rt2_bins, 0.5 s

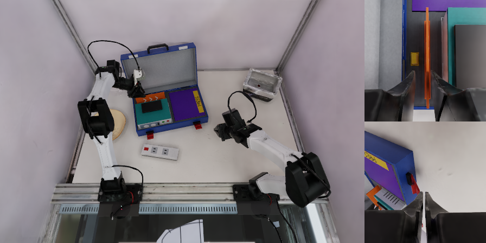R 277 -149 92, 57 13 -81, -79 -18 -58, 0. L 482 227 124, 19 -79 -59, -97 -23 -2, 19. Camera -179 -3 962, 50 3 -86, 0 -100 -3

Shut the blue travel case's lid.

0 128 128 128 128 128 128 255 126 122 148 91 151 174 196
